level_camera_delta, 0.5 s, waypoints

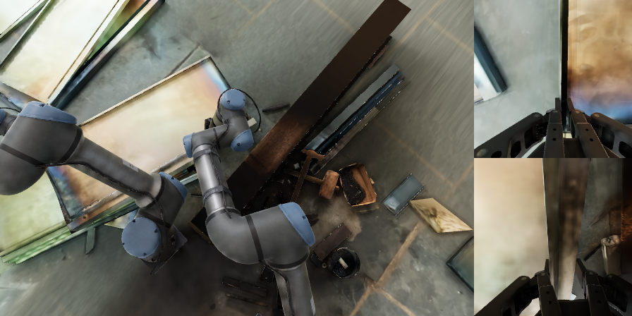R -97 1352 428, -29 94 -19, 52 -1 -86, 38. L -788 1400 439, 4 100 2, 52 -1 -86, 10. Camera 1511, 0 97 26, 100 0 0

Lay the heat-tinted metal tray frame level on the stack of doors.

R497518497500500500462 L498519497500500500490
